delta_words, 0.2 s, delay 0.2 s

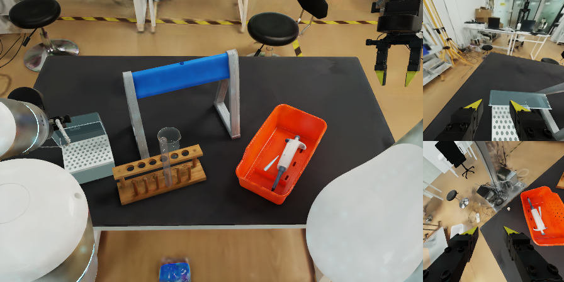R 420 533 609, 1 79 -61, -76 41 51, 46. L -388 668 582, -17 73 66, 95 -6 30, 43. Camera 856, 1 78 63, 100 -2 0

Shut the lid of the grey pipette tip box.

R right 0 tipaway 0 open 1 L right 16 up 9 away 48 tipnear 12 tipright 2 open 1
